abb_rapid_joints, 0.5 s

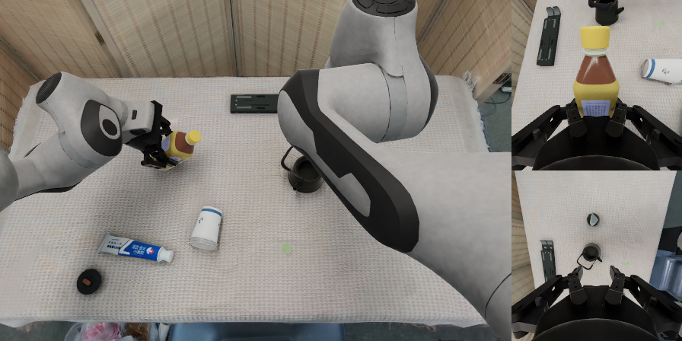R joints -8 -4 14 -126 1 122 51, 514 -200 266, -1 0 -100, -100 2 1, 56. L joints 30 28 -33 -118 -19 143 66, 599 162 99, 4 -45 -89, -99 7 -8, 60. Camera 209 -41 855, 39 -1 -92, -6 -100 -2
T_ROB_R: MoveAbsJ [-8.2,-3.9,13.7,-126.0,1.3,121.8,50.7], vmax, fine, tool0;
T_ROB_R: g_MoveTo 56.5;
T_ROB_L: MoveAbsJ [29.8,28.0,-32.9,-118.1,-19.4,142.9,66.3], vmax, fine, tool0;
T_ROB_L: g_MoveTo 59.8;

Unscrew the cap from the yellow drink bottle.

T_ROB_R: g_MoveTo 56.4;
T_ROB_L: MoveAbsJ [38.7,30.5,-45.0,-122.3,-40.1,144.1,78.0], vmax, fine, tool0;
T_ROB_L: g_MoveTo 19.9;
